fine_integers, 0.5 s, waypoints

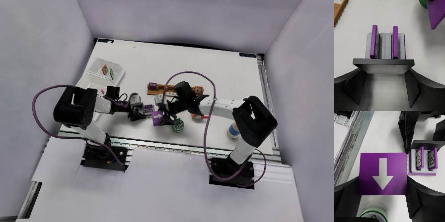R 182 65 94, -25 84 -48, 96 29 2, 62. L 244 161 23, 24 -89 -38, -97 -26 1, 62. Camera -198 5 891, 47 3 -88, 11 -99 2
18182,6511,9371,-12834,-17533,-7827,6172,24364,16094,2324,17173,-13104,11420,6207

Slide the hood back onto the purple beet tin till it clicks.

25658,4930,7992,-12832,-17289,-8042,2038,24371,16099,2322,17173,-13110,11447,2184
